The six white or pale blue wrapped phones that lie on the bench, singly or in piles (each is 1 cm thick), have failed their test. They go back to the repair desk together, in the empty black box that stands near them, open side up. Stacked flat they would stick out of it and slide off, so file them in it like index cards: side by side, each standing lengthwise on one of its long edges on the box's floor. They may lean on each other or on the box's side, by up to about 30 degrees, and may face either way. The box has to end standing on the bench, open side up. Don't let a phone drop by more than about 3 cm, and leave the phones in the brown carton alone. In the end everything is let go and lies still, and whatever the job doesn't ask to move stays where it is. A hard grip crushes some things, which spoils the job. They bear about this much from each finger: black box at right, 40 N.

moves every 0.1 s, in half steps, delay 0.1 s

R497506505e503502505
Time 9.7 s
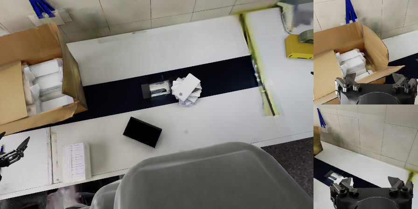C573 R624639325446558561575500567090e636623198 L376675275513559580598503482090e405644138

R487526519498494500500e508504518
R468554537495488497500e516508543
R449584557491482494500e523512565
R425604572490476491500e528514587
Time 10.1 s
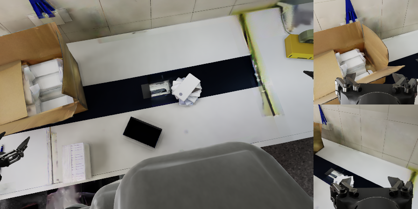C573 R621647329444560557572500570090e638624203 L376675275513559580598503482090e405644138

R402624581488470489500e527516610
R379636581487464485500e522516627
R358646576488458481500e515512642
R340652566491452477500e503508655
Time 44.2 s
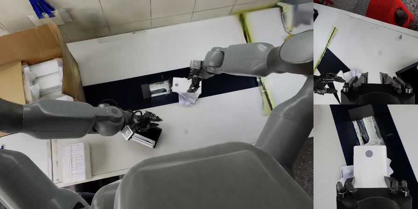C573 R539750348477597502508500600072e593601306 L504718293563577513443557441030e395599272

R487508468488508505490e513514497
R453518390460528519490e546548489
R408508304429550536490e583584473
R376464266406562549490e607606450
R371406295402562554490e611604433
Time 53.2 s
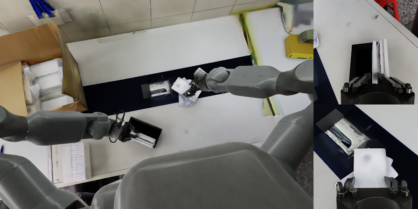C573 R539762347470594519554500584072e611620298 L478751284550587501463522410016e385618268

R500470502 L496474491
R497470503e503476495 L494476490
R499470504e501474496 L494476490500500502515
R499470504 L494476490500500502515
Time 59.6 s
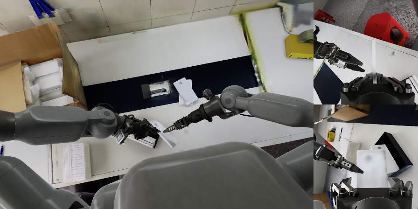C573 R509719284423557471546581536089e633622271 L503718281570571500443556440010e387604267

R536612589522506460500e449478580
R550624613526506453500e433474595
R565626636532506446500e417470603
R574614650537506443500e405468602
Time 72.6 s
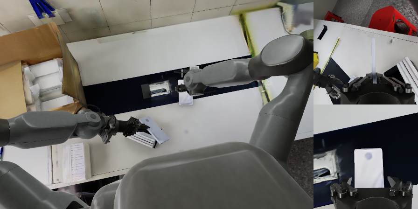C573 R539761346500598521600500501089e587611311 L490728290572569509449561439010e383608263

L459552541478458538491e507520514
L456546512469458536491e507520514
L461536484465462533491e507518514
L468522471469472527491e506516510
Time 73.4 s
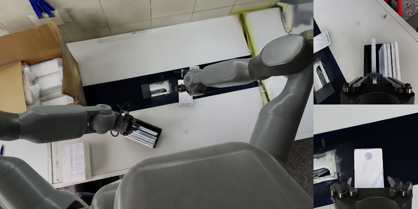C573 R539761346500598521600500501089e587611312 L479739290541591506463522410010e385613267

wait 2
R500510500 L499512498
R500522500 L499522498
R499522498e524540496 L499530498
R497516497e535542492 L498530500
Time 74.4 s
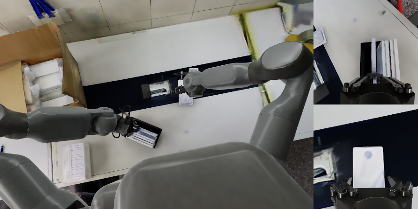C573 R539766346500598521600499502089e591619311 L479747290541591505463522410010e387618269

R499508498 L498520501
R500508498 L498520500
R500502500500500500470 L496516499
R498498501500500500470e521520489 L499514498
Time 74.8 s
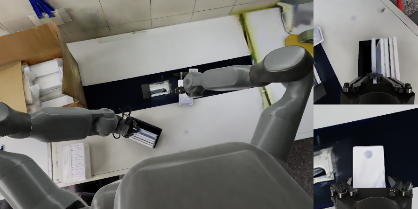C573 R539768346500598521600500501085e594623310 L479750289541591505463522410010e387620270

R498498501500500502478e526522488 L498510500500500500514
R499500498499500504488 L498506500500500502506
R500498500500500502488
R500498500500500500488 L498500500
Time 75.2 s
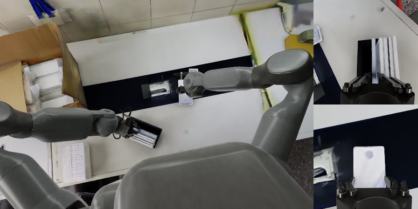C573 R539768346499598521600500502072e596625308 L479751289541591505463522410017e387621271

R500488500e519512488 L497490497
R498478500e526508486 L495480495
R498472501 L494474492
R498472501 L494474492
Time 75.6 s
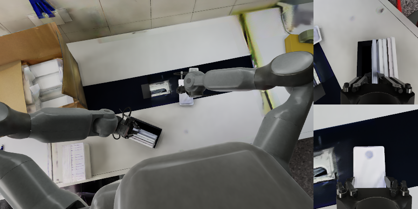C573 R539765345500598521600500502072e599625307 L478748288541591505463522410016e387619269

R497468505 L494476490500500500515
R495468505 L494476492500500500515
R497478505e517502490 L493486494500500500511
R497488505e512508493 L497496497
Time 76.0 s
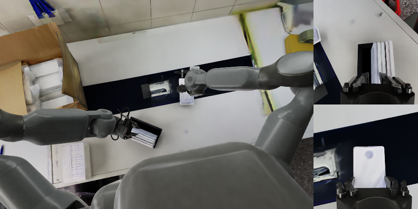C573 R539761345500598521600500502072e601623306 L478744287541591505462522410028e385616267

R498496501 L497502497
hold
hold
hold
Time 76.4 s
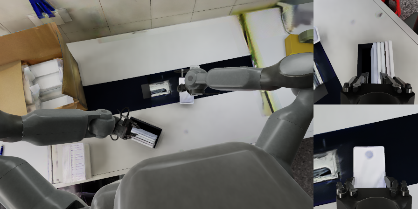C573 R539760346499598521600500502072e602624305 L478744287541591505463522410030e385616267

hold
hold
hold
L534470511512514493500e510484509
L612402515536548478500e533444525
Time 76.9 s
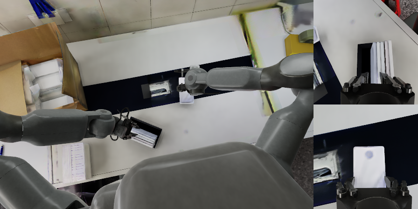C573 R539759346499598521600500502072e602624305 L478743287542591506461523411030e386614267

L665350489549578469500e555412534
L637370462539568475500e549422527
L561440472517532490500e524462510
L513486489502508499500
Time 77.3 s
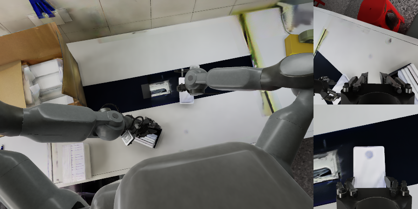C573 R539759346499598521600500502072e602624305 L503720284560580508437553443030e393602272

hold
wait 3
R498500500e500500500
R488502499499496506490e505500497
R474504496499490512490e510500494
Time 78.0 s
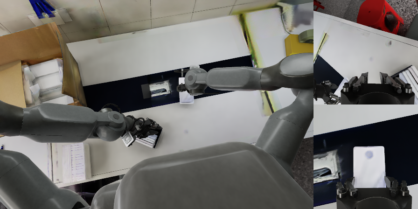C573 R538760346499598521600501503072e603624305 L503720284560580507436553443030e393602272

R467504494500486518490e517502490
R459502484499484522490e522502485
R453500472495480528490e527502482
R448496458494476532490e530502479
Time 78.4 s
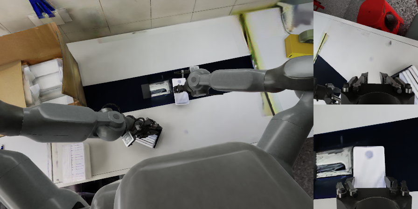C573 R529759344482596519598516514072e606625303 L503720284560580507436553443030e393602272

R451490449494476533490e533504475
R448484434489476534490e533504473
R451476422488474534490e533504473
R458468411485474535490e534504471
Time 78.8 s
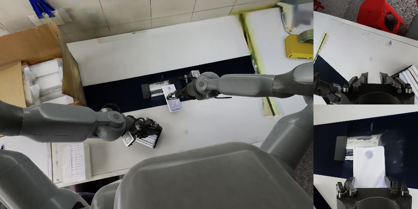C573 R517756332456589508586540530072e612625298 L503720284560580507436553443030e393602272

R464462403483474535490e534504469
R475456399482476533490e532504469
R483450395480478532490e530502468
R490448399478480530490e529502468
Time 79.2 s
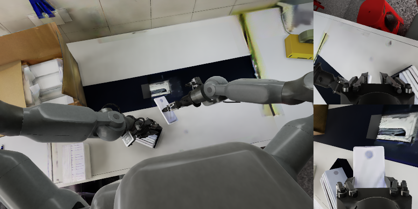C573 R509746309434573484564566540072e618626292 L503720284560580507436553443030e393602272

R498448407479482526490e526504471
R502448416480486522490e523502473
R504454427483488520490e520502476
R505460439486490517490e515502481
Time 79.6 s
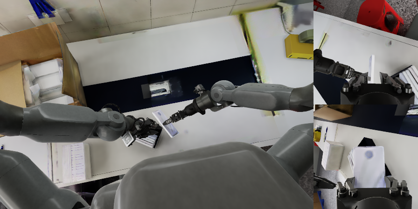C573 R509737293426560468548579537072e623626287 L503720284560580507436553443030e393602272

R506470458489494512490e512500486
R504482474492496506490e506500491
R502492490e503500497
R499496498
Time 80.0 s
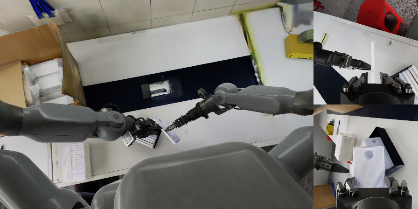C573 R510732286424552461541585534072e625626285 L503720284560580507436553443030e393602272

hold
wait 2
R493490496
R487482493
R485476492
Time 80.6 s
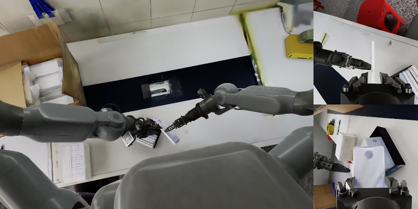C573 R509731285424552461541585533072e625626284 L503720284560580507436553443030e393602272

R485474494e494474509
R485474494e489468512
R486476490
R491486496
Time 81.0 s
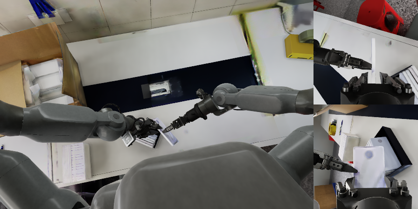C573 R507726283424552461541585533072e624623285 L503720284560580507436553443030e393602272

R496494499
hold
hold
L500500500500500500470
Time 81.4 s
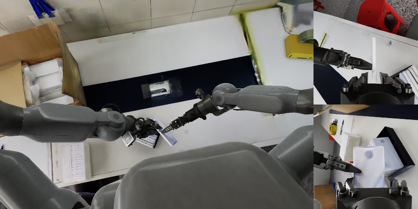C573 R506725283424552461541585533072e624622285 L503720284560580507436553443030e393602272

L500500500500500500470
L500500500500500500480
L500500500500500500491
L500500500500500500491
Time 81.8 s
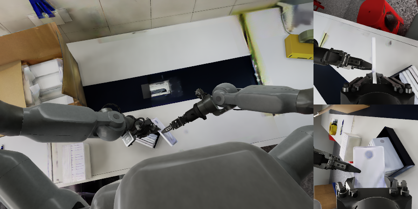C573 R506725283424552461541585533072e624622285 L503720284560580507436553443010e393602272

L500500500500500500491
R500500500500500500518
R500498500500500500518
R502498500500500500515
R506496501500500500505e489476510
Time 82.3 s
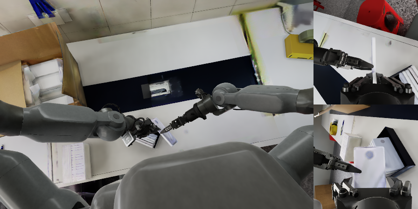C573 R506725283424552461541585533088e624621285 L503720284560580507436552443010e393602272

R513490505e492468506
R518484509
R518480511
R516478510
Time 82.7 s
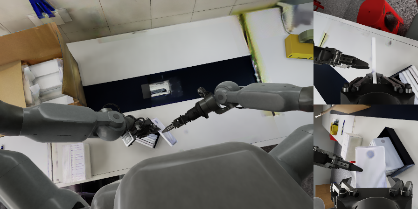C573 R508722284424551460540585533089e623617285 L503720284560580507436552443010e393602272

R509486506e496474499
R503494503e490476508
R504502499
R500500500
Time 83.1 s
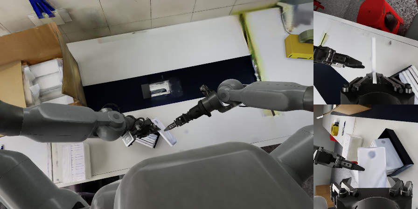C573 R510720285424551461540585533089e624614285 L503720284560580507436552443010e393602272

L474524522492484506491e490516498
L410576556473446524491e472552489
L354618559458418537491e456580479
L372600528460432529491e464570479
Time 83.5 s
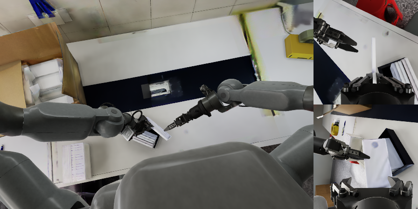C573 R509720285424551461540585533089e623614285 L487733292544589510453532418010e390608271

L439548504478470513491e482534487
L487508503495492503491
L501498502
hold
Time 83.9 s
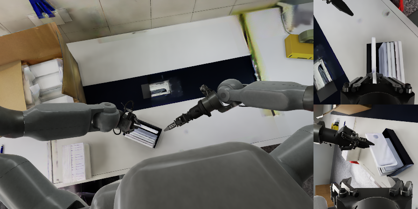C573 R510720285424551461541585533089e623614285 L480739293537593507463522410010e386614269

hold
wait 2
L499512498
L499522498
L498530500
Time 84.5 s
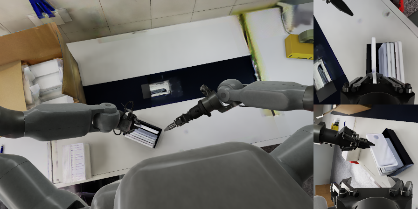C573 R510720285424551461541585533089e623614285 L480740293537592507464522409010e387615269

L498530500
L499530498
L499530498
L499532498
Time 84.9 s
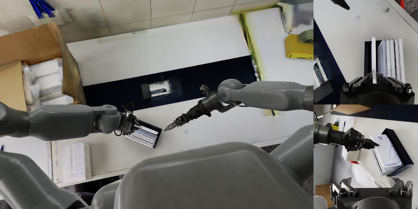C573 R510720285424551461541585533089e623614285 L480746292537592507464522409010e387619270

L497532497
L497526495
L497518495
L499510498500502500514
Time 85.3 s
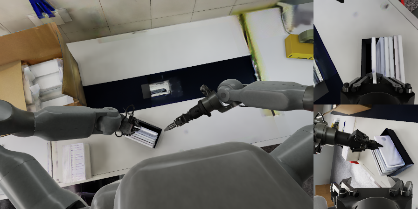C573 R510720285424551461541585533089e623614285 L479751292537593507464521409010e388622272

L500504500500502500506
hold
hold
L497490497
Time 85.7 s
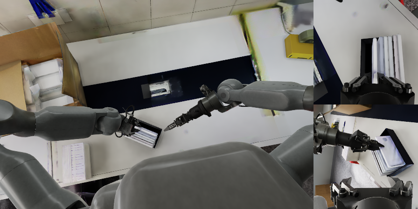C573 R510720285424551461541585533089e623614285 L479751292538592507463522409016e388622272

L496480493e499476498
L496474491e497472495
L495476488
L495476488500500500540
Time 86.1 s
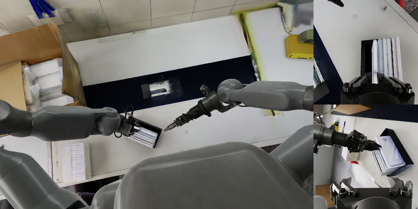C573 R510720285424551461541585533089e623614285 L479747291538592507463522410016e388619271

L492478490500500500540
L496474493500500500540
L497472497500500502540
L498470500500500502533
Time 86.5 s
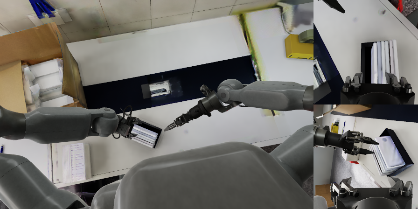C573 R510720285424551461541585533089e623614285 L478743289538592507463522410062e386615269

L500476500500500500520
L498476500500498500507
L498472500
L500468502e500470492
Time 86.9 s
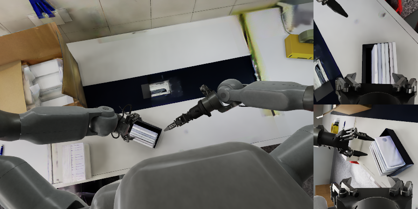C573 R510720285424551461541585533089e623614285 L478737289537593507463521409088e385612267

L500476500e503474497
L499490498
hold
hold
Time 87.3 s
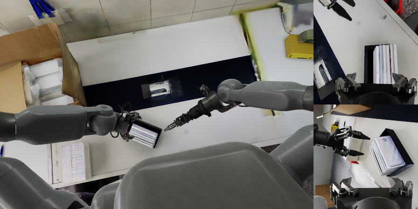C573 R510720285424551461541585533089e623614285 L478734289537593507464522409088e385609266

hold
hold
hold
hold
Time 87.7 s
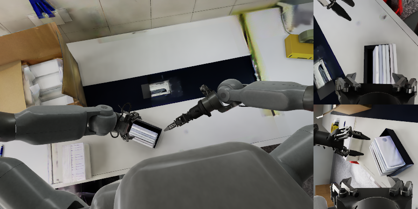C573 R510720285424551461541585533089e623614285 L478734289537593507464522409088e385608266

hold
hold
hold
hold
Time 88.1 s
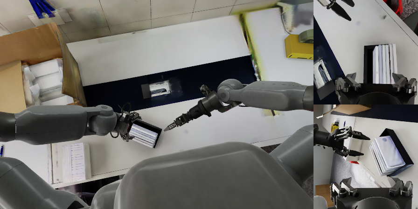C573 R510720285424551461541585533089e623614285 L478734289537593507464522409088e385608266

hold
hold
hold
hold
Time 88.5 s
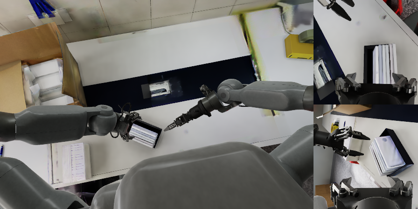C573 R510720285424551461541585533089e623614285 L478734289537593507464522409088e385608266

done
